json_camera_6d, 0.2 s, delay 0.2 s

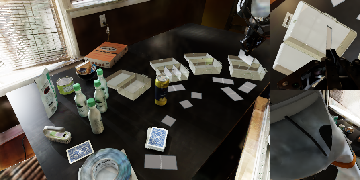R 617 -201 921, 10 75 65, -98 19 -7, 5. Camera 546, -3 -80 -60
{"arm": {"position": [0.617, -0.201, 0.921], "rotation": [0.173, 0.633, -0.755, -0.980, 0.186, -0.069], "gripper": 0.005}}

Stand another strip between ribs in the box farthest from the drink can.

{"arm": {"position": [0.611, -0.199, 0.917], "rotation": [0.175, 0.616, -0.768, -0.981, 0.179, -0.080], "gripper": 0.000}}
